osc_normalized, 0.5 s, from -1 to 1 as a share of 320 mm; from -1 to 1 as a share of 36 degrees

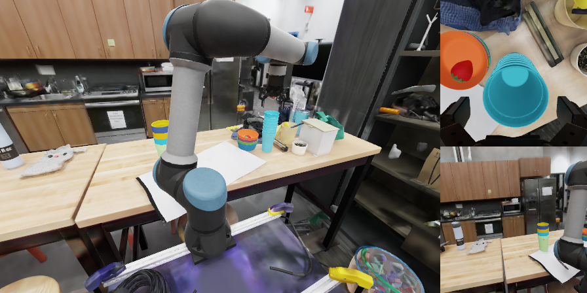R 347 -505 259, 0 0 -100, -57 -82 0, 85. Camera -360 127 520, 79 -38 -48, -43 -90 0

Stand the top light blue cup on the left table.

[-0.004, -0.002, -0.066, 0.000, 0.000, 0.000, -1.00]
